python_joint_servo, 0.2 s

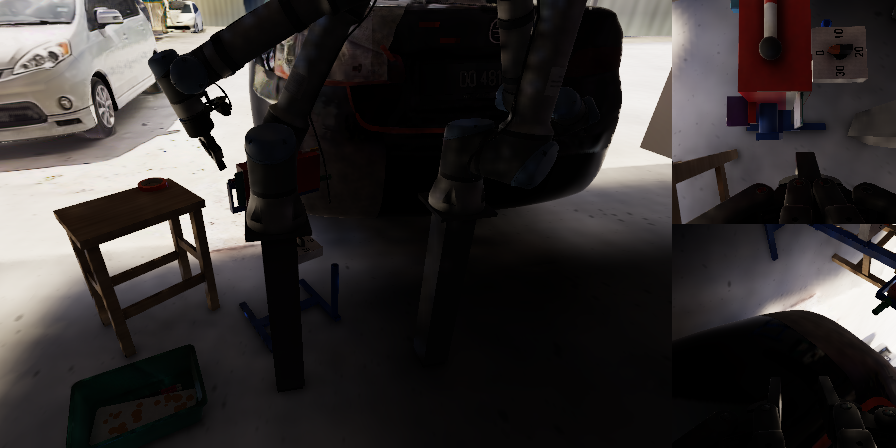R joints -149 -96 -144 -56 140 110, 195 -436 669, 51 63 -58, -18 74 64, 27. L joints -11 -63 -146 -78 78 148, 216 388 691, 15 -31 -94, -92 -39 -2, 0. Camera -888 276 1096, 85 -18 -49, -20 -98 0
right.servo_j([-2.606, -1.671, -2.505, -0.978, 2.436, 1.920])
right.gripper.move(0.027)
left.servo_j([-0.192, -1.096, -2.541, -1.358, 1.359, 2.579])
left.gripper.move(0.000)

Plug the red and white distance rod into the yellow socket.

right.servo_j([-2.696, -1.679, -2.503, -0.997, 2.428, 1.912])
right.gripper.move(0.026)
